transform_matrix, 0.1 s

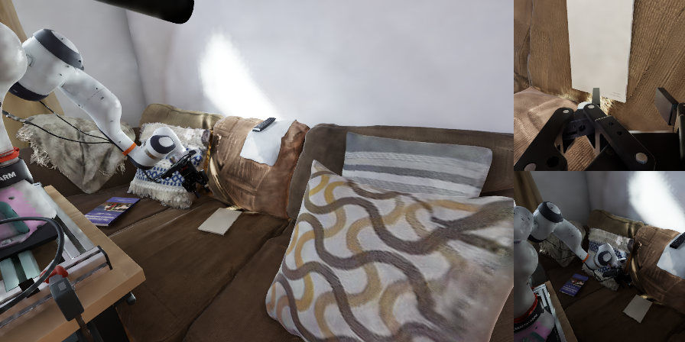R 551 68 101, 11 -56 -82, -28 78 -57, 61. Camera 26 -636 585, 73 55 -40, 60 -80 -1
matrix: -0.954 -0.278 0.114 0.551 -0.293 0.775 -0.560 0.068 0.067 -0.567 -0.821 0.101; gripper: 0.061

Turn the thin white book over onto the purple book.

matrix: -0.956 -0.272 0.109 0.552 -0.286 0.778 -0.560 0.043 0.068 -0.566 -0.821 0.069; gripper: 0.060
